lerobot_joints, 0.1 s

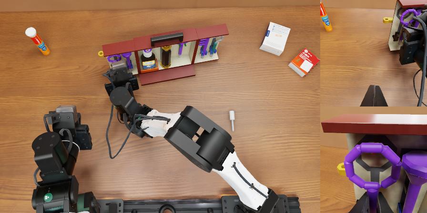R joints 53 140 82 47 38 6, 454 170 109, 96 25 -13, 25 -97 1, 10. L joints 9 29 24 -24 9 2, 251 261 197, 87 -1 -49, 0 -100 2, 0. Camera 31 36 919, 32 -1 -95, -3 -100 0
{"right_j1.pos": 52.8, "right_j2.pos": 139.8, "right_j3.pos": 82.2, "right_j4.pos": 46.5, "right_j5.pos": 37.9, "right_j6.pos": 5.6, "right_grip.pos": 10, "left_j1.pos": 9.3, "left_j2.pos": 28.6, "left_j3.pos": 24.0, "left_j4.pos": -24.3, "left_j5.pos": 8.6, "left_j6.pos": 2.4, "left_grip.pos": 0}

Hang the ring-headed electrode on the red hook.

{"right_j1.pos": 52.5, "right_j2.pos": 139.7, "right_j3.pos": 82.6, "right_j4.pos": 45.5, "right_j5.pos": 37.2, "right_j6.pos": 5.8, "right_grip.pos": 0, "left_j1.pos": 9.3, "left_j2.pos": 28.6, "left_j3.pos": 24.0, "left_j4.pos": -24.3, "left_j5.pos": 8.6, "left_j6.pos": 2.4, "left_grip.pos": 0}
